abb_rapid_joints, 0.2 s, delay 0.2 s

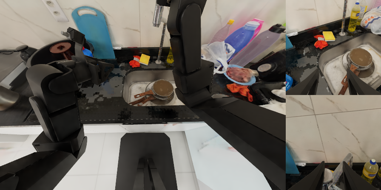R joints -51 -2 26 -105 3 -29 77, 669 -66 413, 98 9 -19, 7 -99 -11, 28. L joints 12 -21 0 138 38 -1 -79, 481 165 260, 80 -45 -40, -49 -87 -1, 45. Torso joints 24. Base. Camera 217 23 477, 50 0 -87, -1 -100 -1
T_ROB_R: MoveAbsJ [-50.9,-2.5,26.1,-105.3,3.1,-28.7,76.9], vmax, fine, tool0;
T_ROB_R: g_MoveTo 28.1;
T_ROB_L: MoveAbsJ [12.2,-20.7,-0.5,137.8,38.4,-1.5,-78.7], vmax, fine, tool0;
T_ROB_L: g_MoveTo 45.1;
Set_torso [24.2];
Set_base [0.0,0.0,0.0];

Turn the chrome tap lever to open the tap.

T_ROB_R: MoveAbsJ [-49.1,1.0,20.4,-106.4,-19.0,-22.9,67.6], vmax, fine, tool0;
T_ROB_R: g_MoveTo 38.3;
T_ROB_L: g_MoveTo 45.3;
